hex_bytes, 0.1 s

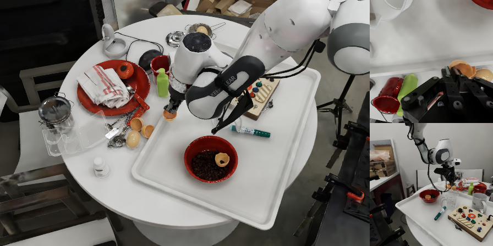R -42 1044 780, -19 97 12, -52 0 -85, 4. Camera 1148, 0 82 57, 100 1 0

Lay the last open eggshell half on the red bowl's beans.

8988547B480080A7D5FFF
